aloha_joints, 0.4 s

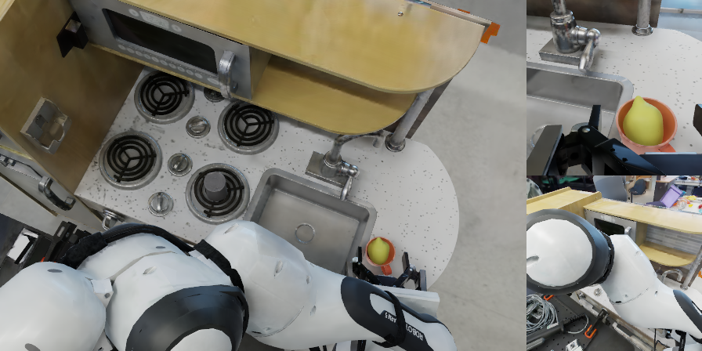R joints -14 80 -39 -91 132 96 38, 577 -377 57, 86 30 -41, 32 -95 -3, 85. Camera 286 -261 1081, 31 14 -94, 42 -91 0
[-0.250, 1.395, -0.688, -1.592, 2.301, 1.670, 0.670, 0.96]

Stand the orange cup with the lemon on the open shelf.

[-0.255, 1.421, -0.669, -1.559, 2.309, 1.719, 0.661, 0.96]
